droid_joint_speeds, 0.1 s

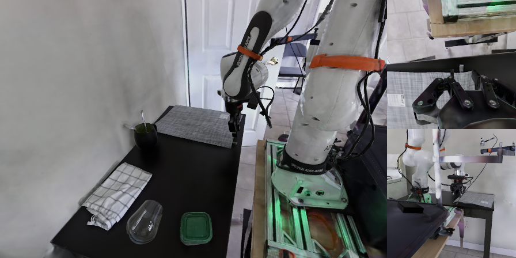R joints -11 -3 -33 -166 -16 156 -24, 223 -214 68, -16 1 -99, 8 100 -1, 47. Camera 177 513 572, 27 -78 -56, -95 -31 -3

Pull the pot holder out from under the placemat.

[0.08, 0.44, 0.10, -0.01, 0.56, 0.39, -0.40, 0.61]
